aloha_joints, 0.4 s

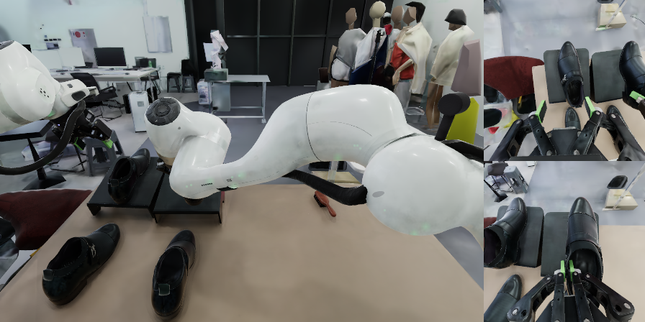R joints 33 39 24 -71 -54 131 71, 618 183 181, 62 11 -77, 11 -99 -5, 7. L joints 2 -4 5 -117 -18 141 21, 651 448 259, 48 -15 -86, -8 -99 12, 81. Camera -100 -15 591, 89 2 -45, 2 -100 -1
[0.034, -0.077, 0.080, -2.047, -0.311, 2.462, 0.370, 1.00, 0.571, 0.686, 0.416, -1.244, -0.947, 2.286, 1.237, 0.08]

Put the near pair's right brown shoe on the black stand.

[0.034, -0.077, 0.080, -2.047, -0.311, 2.462, 0.370, 1.00, 0.673, 0.893, 0.377, -0.958, -0.955, 2.219, 1.195, 0.00]
